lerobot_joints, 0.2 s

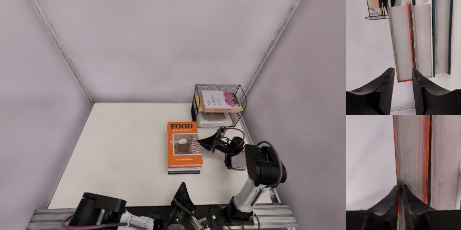R joints -8 106 28 72 -65 86, 339 -181 125, 55 84 -5, -3 -4 -100, 7. L joints -101 107 42 50 -67 77, 104 -75 124, 83 -54 -15, -12 9 -99, 28. Camera -68 1 836, 64 -4 -77, -2 -100 3
{"right_j1.pos": -7.5, "right_j2.pos": 105.9, "right_j3.pos": 28.2, "right_j4.pos": 71.9, "right_j5.pos": -64.6, "right_j6.pos": 86.0, "right_grip.pos": 8, "left_j1.pos": -100.6, "left_j2.pos": 106.7, "left_j3.pos": 41.6, "left_j4.pos": 50.2, "left_j5.pos": -66.6, "left_j6.pos": 77.2, "left_grip.pos": 32}

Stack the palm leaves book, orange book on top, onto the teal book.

{"right_j1.pos": -7.3, "right_j2.pos": 106.0, "right_j3.pos": 28.1, "right_j4.pos": 71.9, "right_j5.pos": -64.2, "right_j6.pos": 85.9, "right_grip.pos": 2, "left_j1.pos": -100.6, "left_j2.pos": 106.7, "left_j3.pos": 41.6, "left_j4.pos": 50.2, "left_j5.pos": -66.6, "left_j6.pos": 77.2, "left_grip.pos": 32}
